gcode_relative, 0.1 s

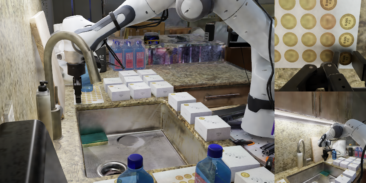R 618 -419 22, -1 0 -100, 21 98 0, 18. Camera 875 772 459, -39 -87 -32, -91 41 0

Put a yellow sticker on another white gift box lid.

G91 G1 X0.0 Y-0.1 Z9.9 A0.0 B0.0 C0.0 S9.0
